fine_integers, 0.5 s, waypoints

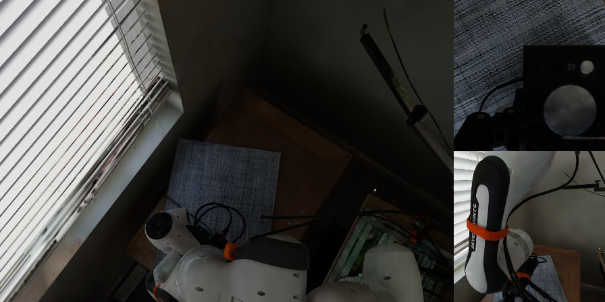R 425 90 47, -25 2 -97, 9 100 0, 76. Camera 300 131 1474, 14 -24 -96, -87 -50 0
42479,9009,4683,-1337,-28882,-160,7567

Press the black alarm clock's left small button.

42542,8998,4350,-1392,-28921,-138,8740
